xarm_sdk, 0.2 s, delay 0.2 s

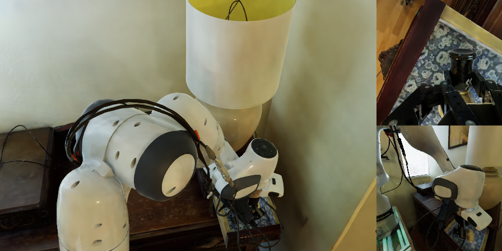R 296 -401 63, 9 3 -99, 87 49 10, 35. Camera -265 -119 1018, 72 -14 -68, -18 -98 0
arm.set_servo_cartesian([295.9, -401.3, 62.6, 174.4, 1.0, 119.4])
arm.set_gripper_position(338)

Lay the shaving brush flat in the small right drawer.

arm.set_servo_cartesian([301.3, -404.6, 42.5, 172.4, 1.3, 120.0])
arm.set_gripper_position(130)
